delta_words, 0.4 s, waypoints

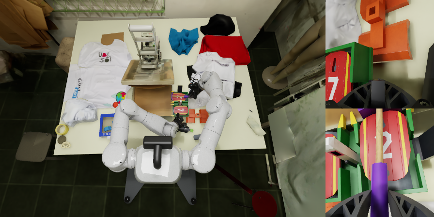R 202 1208 506, -47 87 -15, 12 24 96, 19. L 137 1249 329, 44 74 51, 0 57 -82, 10. Camera 1343, -1 95 32, 100 1 0

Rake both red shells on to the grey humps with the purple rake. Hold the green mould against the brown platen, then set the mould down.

R right 10 down 1 near 1 tipnear 1 cw 1 close 19 L left 2 down 3 near 1 tipaway 0 close 10
